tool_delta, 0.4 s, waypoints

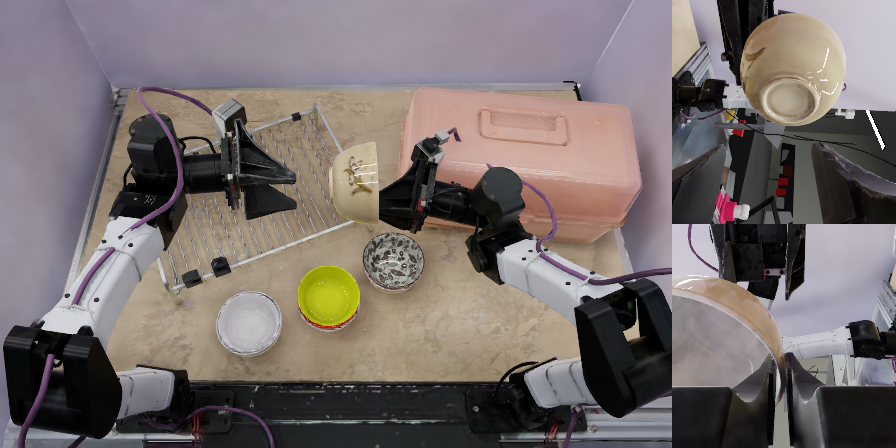R 35 675 404, -97 -9 22, -10 99 -4, 6. L -82 633 407, 99 7 12, 6 -100 2, 66. Camera 966, -2 88 48, 100 2 0

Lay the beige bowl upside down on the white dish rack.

R501498502501500499494 L493516508494495498501
